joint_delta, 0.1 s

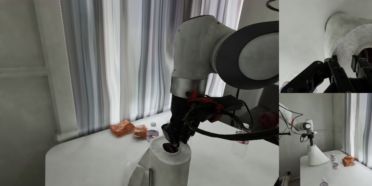R joints 6 -9 33 -126 3 120 43, 393 324 271, 0 0 -100, 9 100 0, 26. Camera 185 624 547, 78 -55 -30, -58 -82 2

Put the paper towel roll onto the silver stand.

R499497499495504499493474
